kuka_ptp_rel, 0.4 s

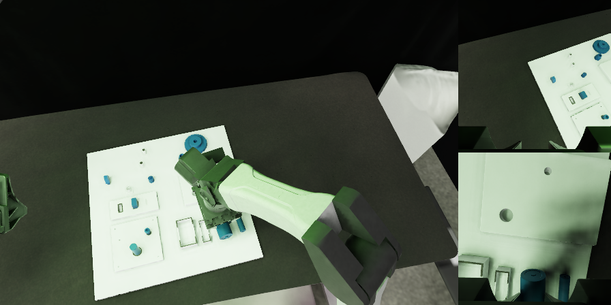R joints 37 109 76 -45 7 26, 286 -38 39, 24 3 -97, 17 -99 1, 28. L joints 28 84 81 -55 32 38, 326 349 207, 64 -25 -73, -34 -94 3, 35. Camera 14 -4 827, 50 -9 -86, -19 -98 0

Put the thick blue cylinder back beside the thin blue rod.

R: PTP_REL {A1 0.07, A2 0.05, A3 0.31, A4 -0.27, A5 -0.01, A6 0.06}
R: GRIP(0.0)
L: GRIP(34.1)
